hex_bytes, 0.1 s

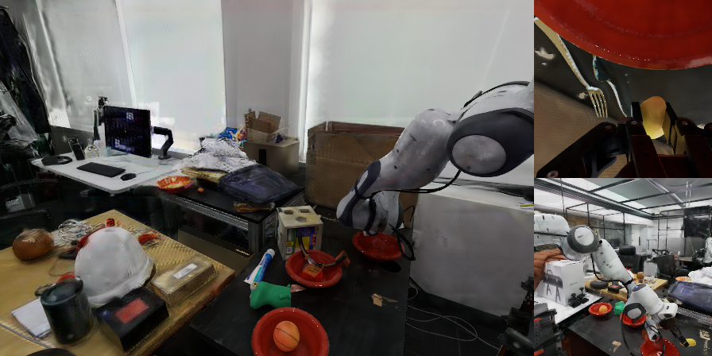R 377 530 923, 6 78 62, -98 17 -12, 24. Camera 604, 0 35 94, 100 -1 0

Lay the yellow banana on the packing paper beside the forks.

80E800816800800800FFF
